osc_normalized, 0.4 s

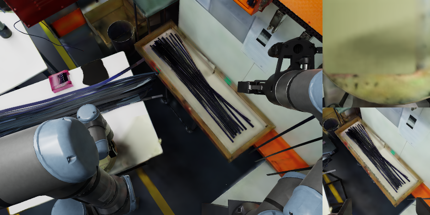R 369 -227 512, 47 3 -88, 3 -100 -2, 88. L 272 281 26, -17 -9 -98, 89 42 -20, 87. Camera 77 -1 1072, 36 6 -93, 8 -100 -4

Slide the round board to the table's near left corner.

[0.000, 0.000, 0.000, 0.000, 0.000, 0.000, -1.00, -0.063, 0.128, 0.000, 0.000, 0.000, 0.000, -1.00]
